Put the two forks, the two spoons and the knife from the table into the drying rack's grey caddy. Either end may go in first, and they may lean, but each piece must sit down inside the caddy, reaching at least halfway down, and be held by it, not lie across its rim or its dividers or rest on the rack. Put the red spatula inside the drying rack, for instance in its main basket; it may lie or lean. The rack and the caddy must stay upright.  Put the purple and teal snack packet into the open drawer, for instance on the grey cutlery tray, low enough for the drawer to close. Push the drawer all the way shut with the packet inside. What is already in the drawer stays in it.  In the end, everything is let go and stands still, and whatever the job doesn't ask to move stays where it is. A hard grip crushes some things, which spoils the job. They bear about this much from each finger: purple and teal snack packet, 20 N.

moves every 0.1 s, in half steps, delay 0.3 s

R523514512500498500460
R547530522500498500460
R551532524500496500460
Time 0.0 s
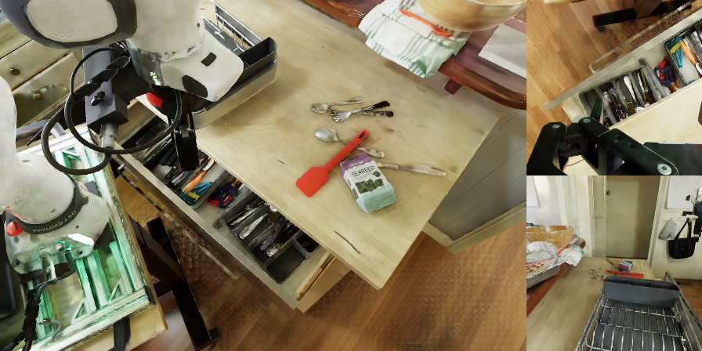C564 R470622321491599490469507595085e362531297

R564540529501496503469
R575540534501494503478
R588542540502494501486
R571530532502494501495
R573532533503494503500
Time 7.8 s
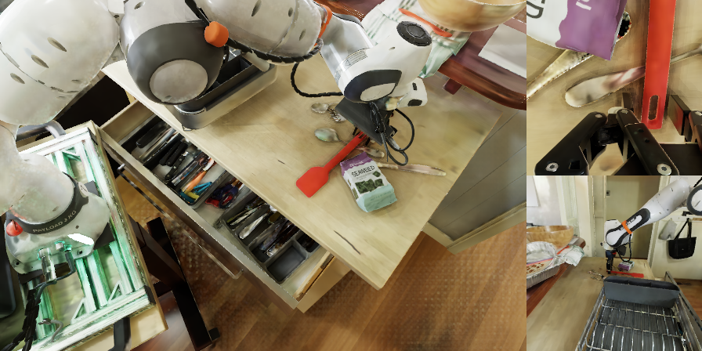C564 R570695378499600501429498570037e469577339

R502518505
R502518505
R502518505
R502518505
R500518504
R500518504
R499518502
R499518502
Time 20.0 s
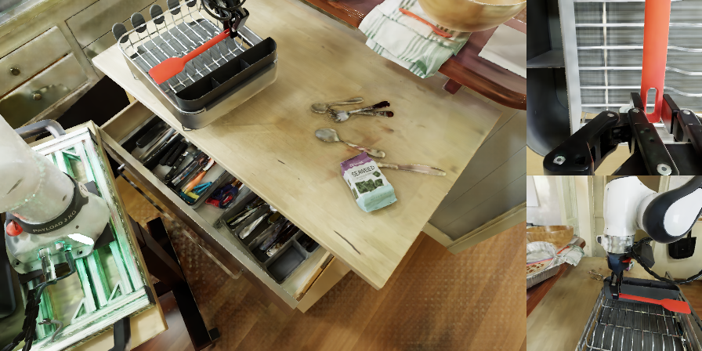C564 R479659434499600499433500574020e425535345

R521560522
R519554521
R519546521
R519542521
R519538521
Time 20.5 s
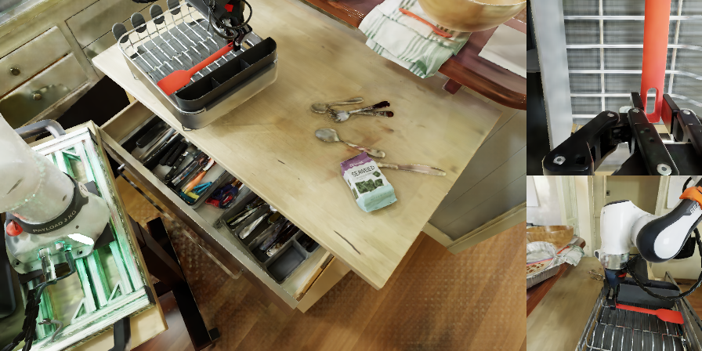C564 R480670435498600499432500573020e430540351

R520538519
R518536519
R518536519
R518536519
R518530519
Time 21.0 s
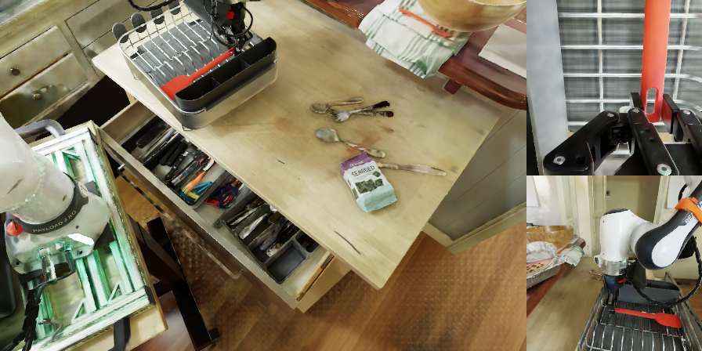C564 R481675436498600499432499573020e432542352

R518524519
R518518519
R518516519
R514514517
R508512512
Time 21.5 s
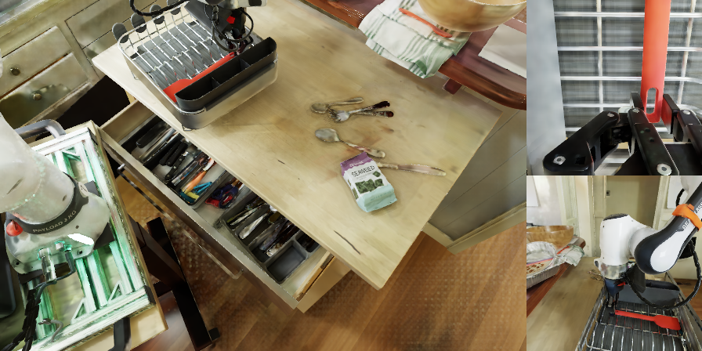C564 R481678436498600499432499573020e433543353

R503508508
R500502504
hold
R499496497
R500496496
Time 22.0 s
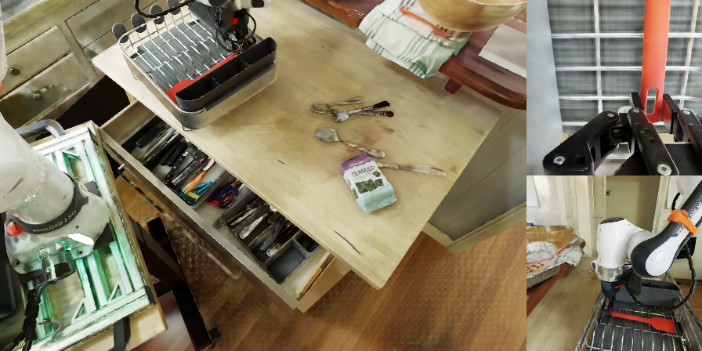C564 R483681438499600500433499574020e434545356

R498496495
R498496495
R497496497
R497496497
R497496497
R497496497
R497496497
R497496497
R497496497
R497498497
R496498494
R496500494
R496500494
R497500497
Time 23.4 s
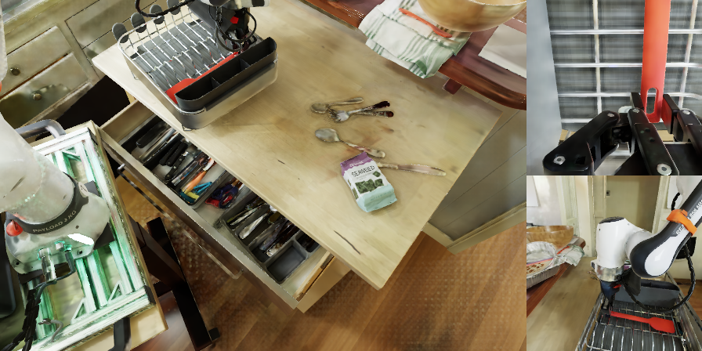C564 R483680439500600500433500574020e434546356

hold
hold
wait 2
R500500500500498500514
R500500500500498500514
R500500500500498500514
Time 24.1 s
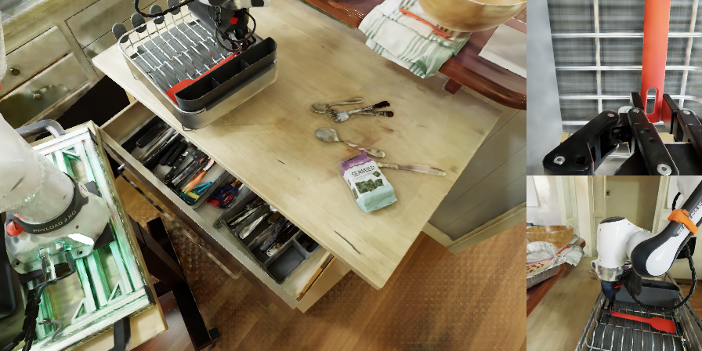C564 R483680438500600500433500574020e433545356

R498500499500498500508
hold
hold
hold
hold
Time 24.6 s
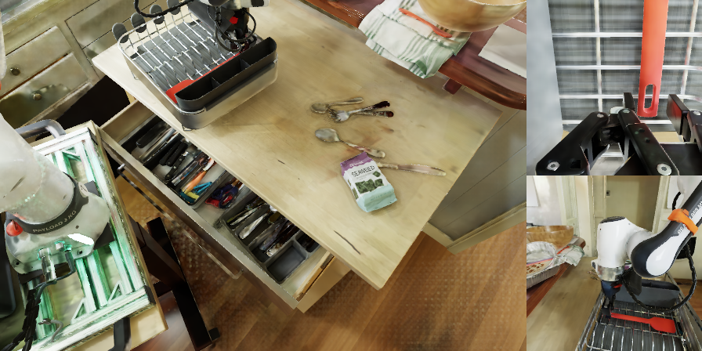C564 R483680438500600500432500574034e433545355

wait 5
R502466501
R502432501
R503394499
R505368498
R522370490501504498500
R538382483503508499500
R556412476505510498500
R569438471505512498500
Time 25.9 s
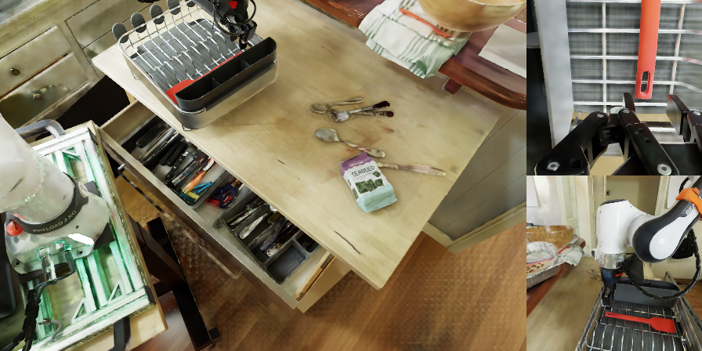C564 R484667438501600500432501573034e430540351

R578456470505512498500
R559476479504510500500
R562482481504510500500
R569486482505512498500
R581484478506512496500
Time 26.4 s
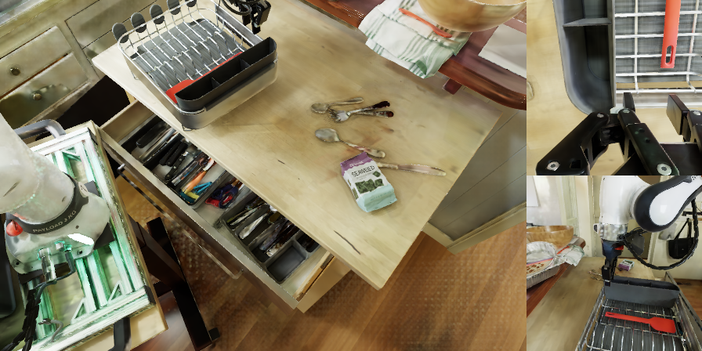C564 R495651431506600501436503576034e427534343

R569488486506510496500
R576492485508512492500
R581498484508514491500
R593502481509516489500
R580506486508514491500
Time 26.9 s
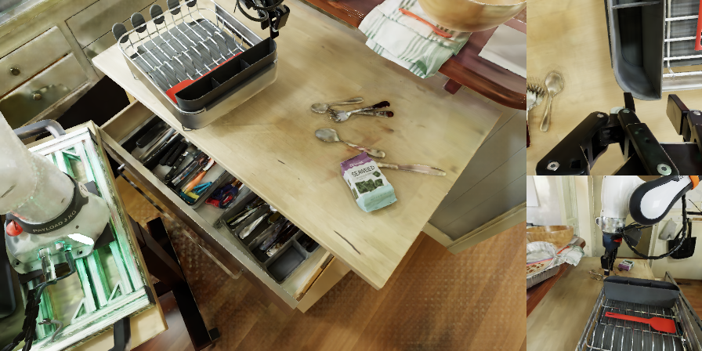C564 R506648424509600502441504580034e428534341

R582514485509516489500
R589524486508518486500
R597530483509520484500
R582530487507518488500
R582536485507520488500
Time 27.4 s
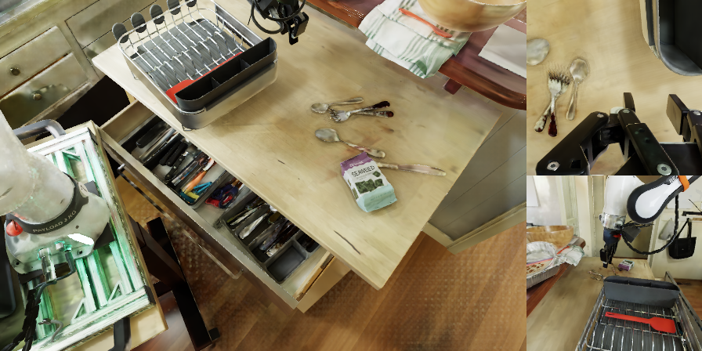C564 R518647418514599505447504585034e430534340

R587538485508522486500
R597542483510524482500
R583536490508520486500
R583542488508520486500
R588544488508520486500
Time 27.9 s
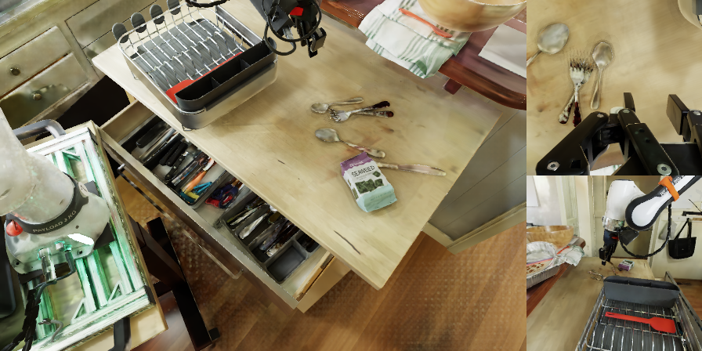C564 R531651412522597507456504590034e434537340

R598548485508522486500
R586542491507518488500
R589548490507516488500
R592552489507516488500
R600556486507518488500
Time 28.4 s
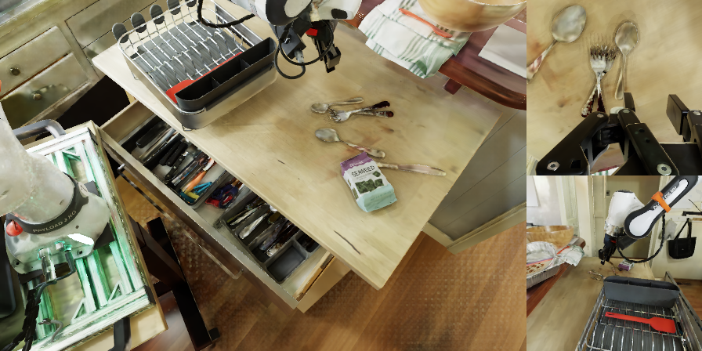C564 R543657406529596508465503594034e439540342

R586548491505514489500
R586556493505514489500
R584558497505512489500
R582560496507512490500
R578558496506512492500
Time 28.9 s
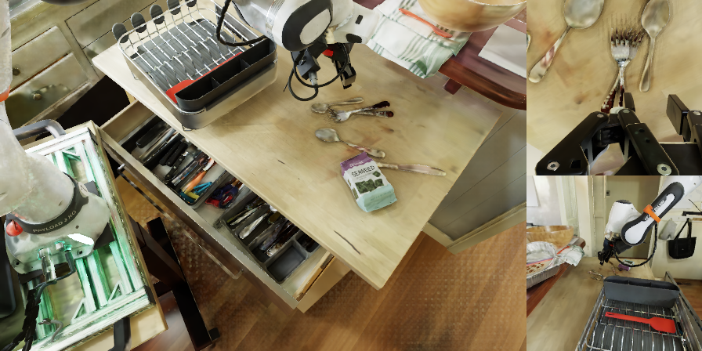C564 R554665400533594508472502596034e446547343

R563544501506510492500
R553540508505508493500
R545536511505506493500
R540536513505506493500
R537534511505506493500
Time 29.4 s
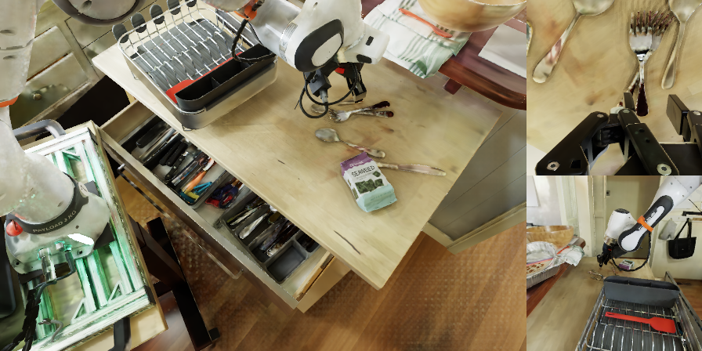C564 R563673397536593507476502597034e452553345

R535534510504506495500
R535532510504506495500
R535530510504506495500
R535530510504508495500
R533526510504506495500
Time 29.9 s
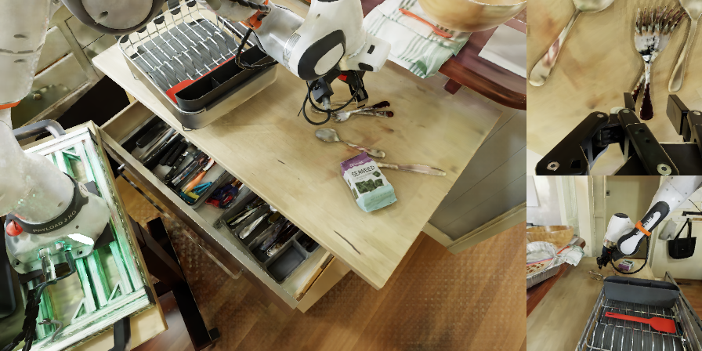C564 R565677396537593508476501597034e455557346

R530522511504506495500
R528516512504506495500
R525512513504506495500
R525512513504506495500
R523512512504506495500
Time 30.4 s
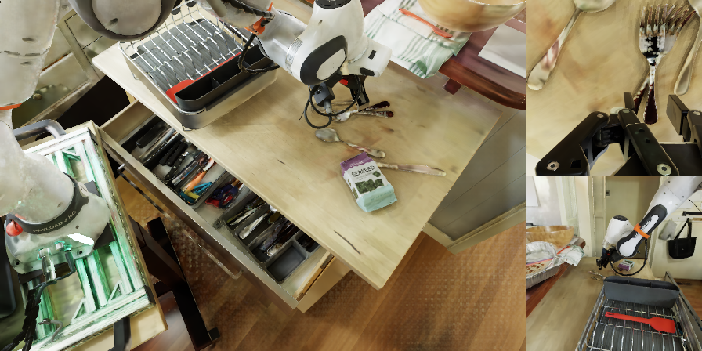C564 R567680396537593507477501597034e456559346

R521512511502504494500
R514510508
R508506508
R502500505
R499496502
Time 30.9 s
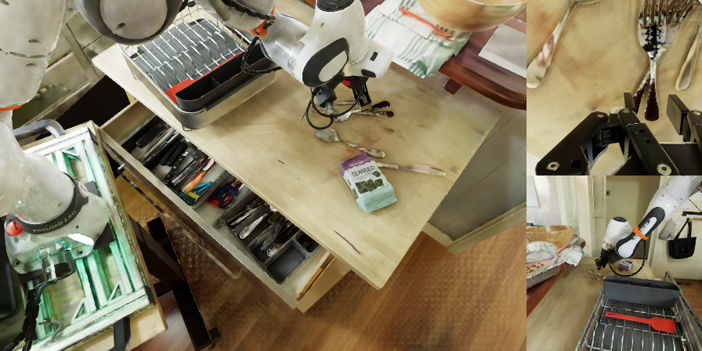C564 R569681397539592508479500598034e457561347

R498494499
R497496497
R495498496
R495498496
R494498498
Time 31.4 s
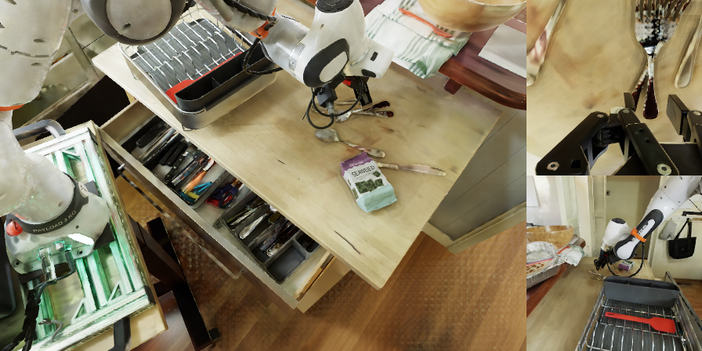C564 R571682398540591508480501598034e458563348

R494498498
R494498498
R494498498
R494498498
R494498498
R494498498
R494498498
R494498498
R494498498
R494498498
R496498498
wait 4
R498520504
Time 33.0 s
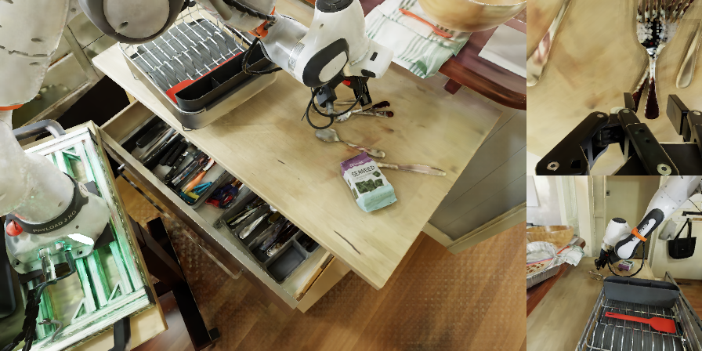C564 R570681397540591508480501598034e457562348

R497534507501500503500
R496544509
R501540509
R505542509
R511538511
R512536512
R516534513504502495500
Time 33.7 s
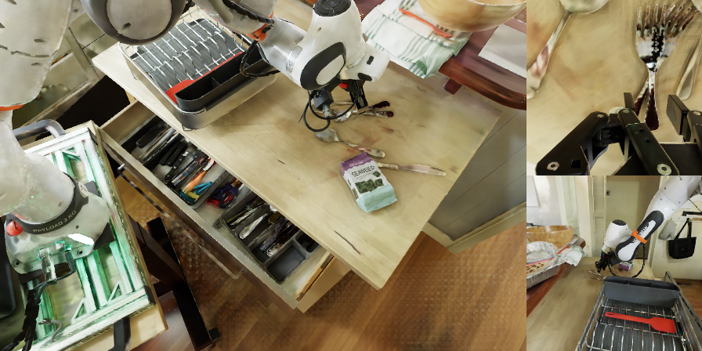C564 R568685397538592507479501598034e458563349

R518532514504502495500
R520532515504502495500
R522532514504502495500
R524524515505502493500
R526520515505504493500
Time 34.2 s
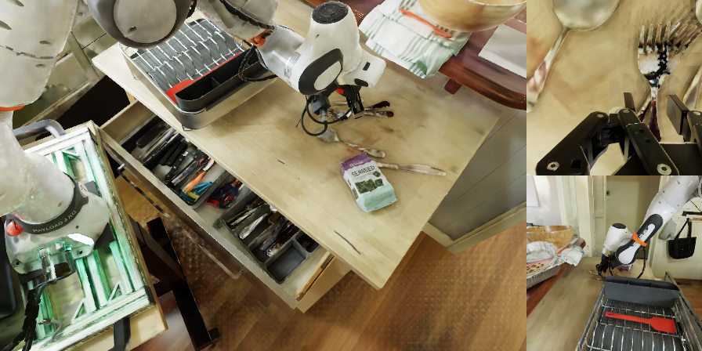C564 R567689396537593507479501598034e458565349

R526514515505504493500
R526512515504502495500
R527512514502502494500
R525512513502502494500
R521512511502502494500
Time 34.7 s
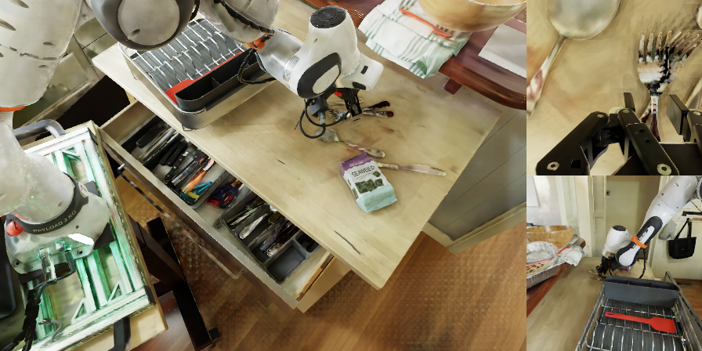C564 R566691397537593507479501598034e459566350

R517510507
R512506503
R506502501
hold
R498494499
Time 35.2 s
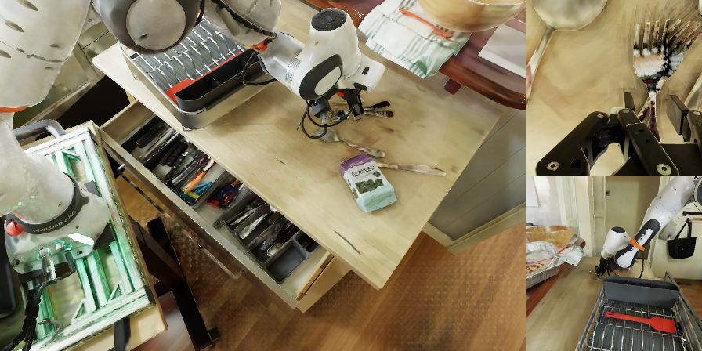C564 R569693398539592508480500598034e460569351

R496496498
R494496498
R494498498
R494498498
R494498498
R494498498
R494498498
R495498496
R494498498
R494498498
R494498498
R494498498
R494498498
R496496498
R498498499
hold
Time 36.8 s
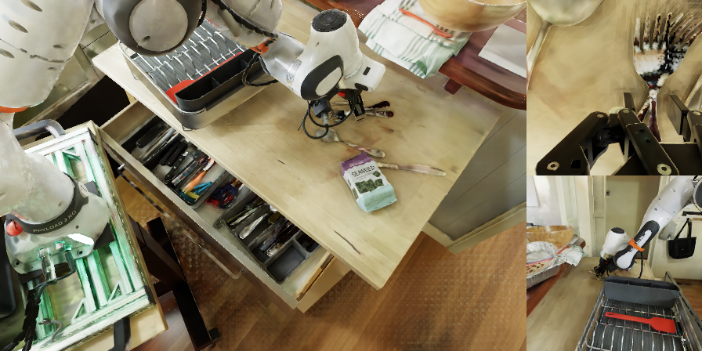C564 R570693399540591508480500598034e460570351

hold
hold
hold
R500500500500500500466
R500500500500500500466
R500500500500500500468
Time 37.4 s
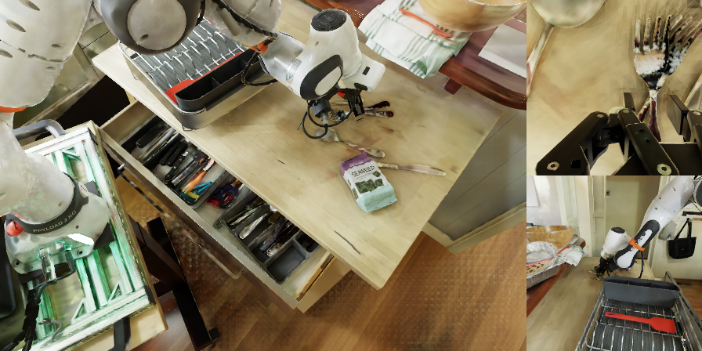C564 R569693398540591508480500598034e460570351

R500500500500500500477
R500500500500500500486
R500502500500500500491
R500502500500500500491
R500502500500500500491
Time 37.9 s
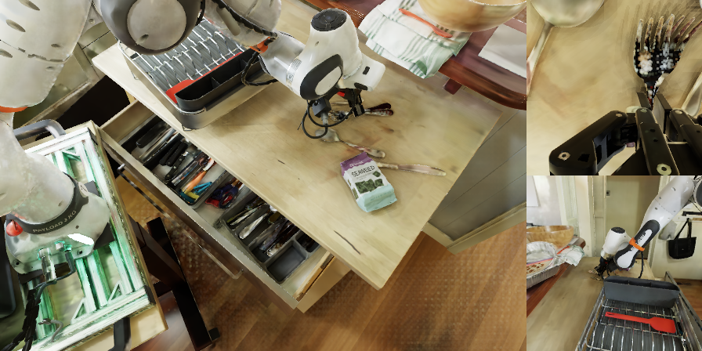C564 R569693398540591508480500598009e460569351

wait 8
R500488500
R500474500
R500452500
R500432500
R499440497
R494454498
R493474497
R493488497
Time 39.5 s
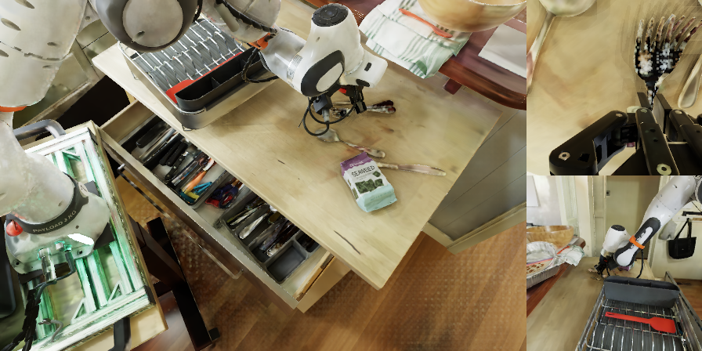C564 R570689399540591508481500598009e459568351

R494492498
R498492499
R499490502
R499490502
R499492502
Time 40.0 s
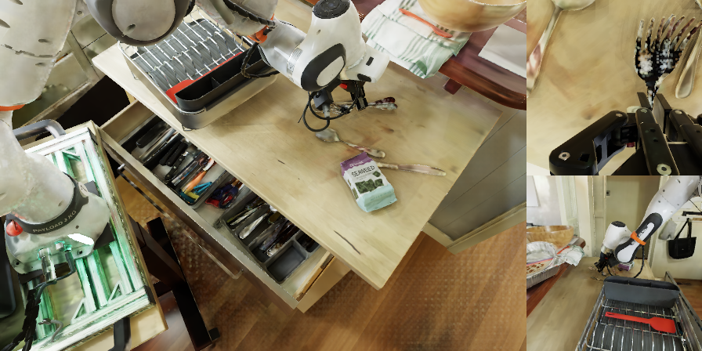C564 R569685398540591508481500598009e458565350

hold
hold
hold
hold
hold
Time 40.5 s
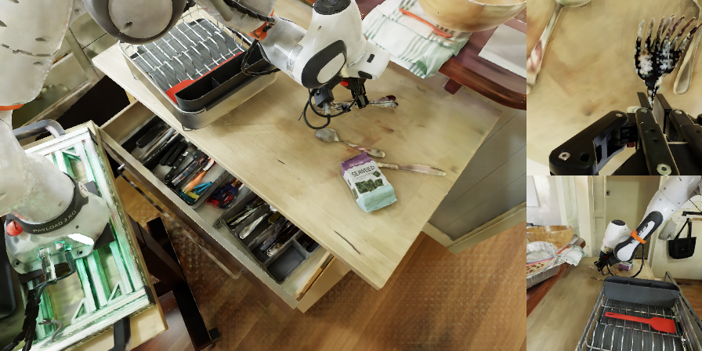C564 R569684398540591507481500598009e457564350

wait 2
R495474502502502505491
R485446504503506508491
R464410508506512518491
R445384511507520525491
R421372516509526534491
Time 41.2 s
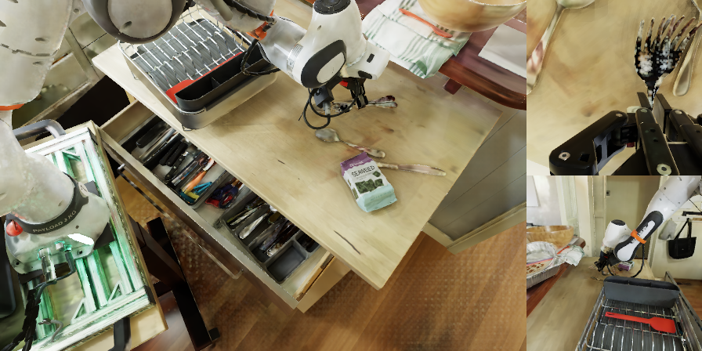C564 R569683399539592507481501598009e457562349

R405372518510530539491
R396380521511534541491
R391390521511536541491
R389402525511538541491
R390408529511540541491
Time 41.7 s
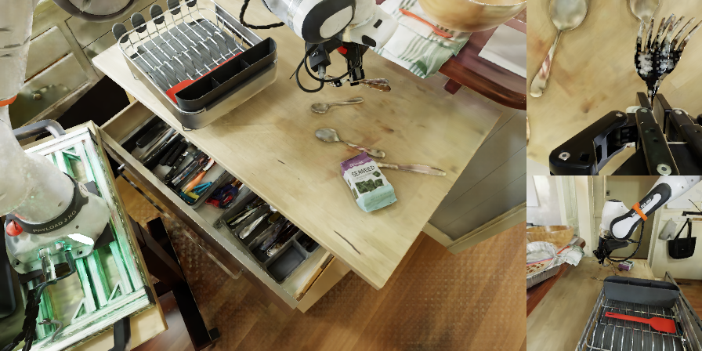C564 R558663402523597507492495600009e450551345

R392416534509540541491
R394420540509540541491
R403426543509540541491
R411430547509540541491
R422438545507542540491
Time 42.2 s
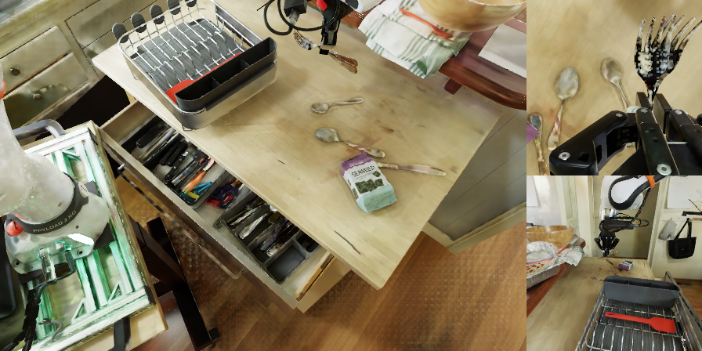C564 R535644408497599510513490599009e441541340

R432444543506542542491
R461464531505532530491
R466468529505532530491
R464468528505534535491
R458464532505540539491
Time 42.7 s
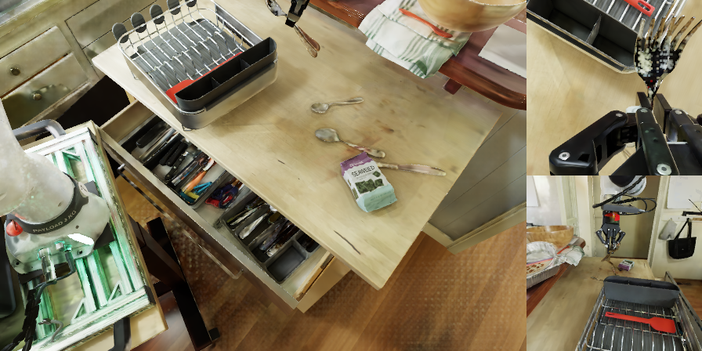C564 R516632416474595518533492594009e437537338

R458462532506540542491
R462466527504540541491
R466470524504538541491
R476478520502536536491
R482486516502532531491
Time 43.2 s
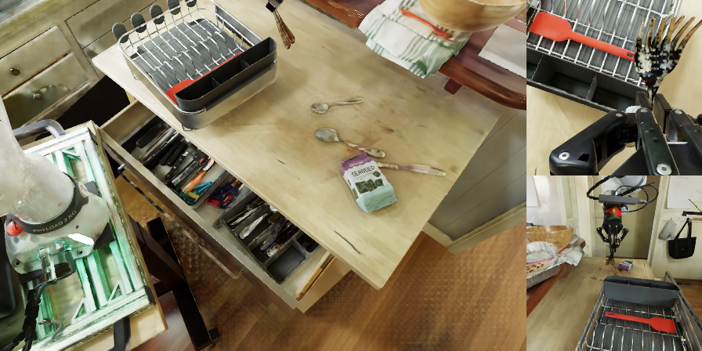C564 R505626421457586527549497587009e437537337

R488496512499530528491
R490502509500528526491
R493508506500526526491
R494510504500526526491
R499518502500526526491
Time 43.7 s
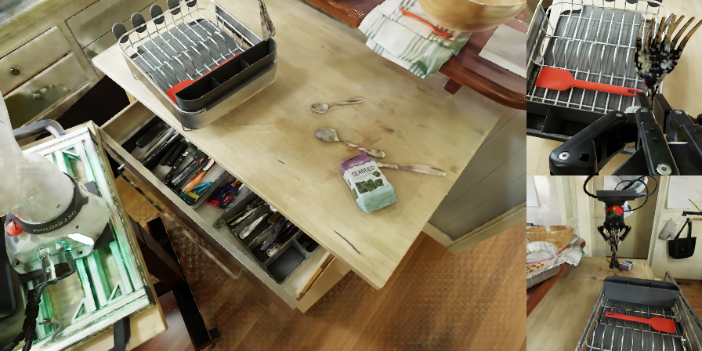C564 R499622424447576537561504580009e438537336

R502524501498526525491
R508546497498522521491
R513568495496516516491
R518590494496514509491
R521604496496512505491
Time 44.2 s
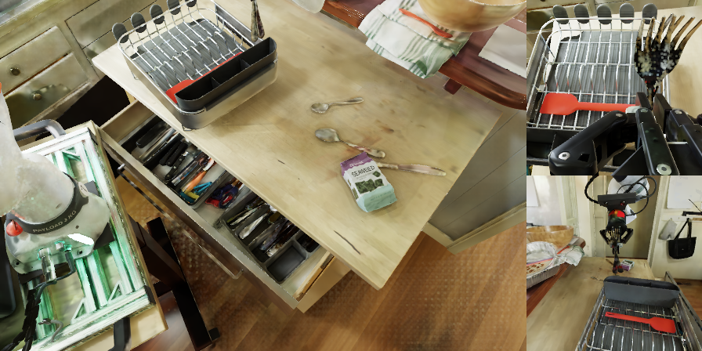C564 R495623424441567545568511573009e439537335

R524582499497510503491
R524578499499508502491
R526570500500508500491
R527570498500508500491
R526556500500510500491
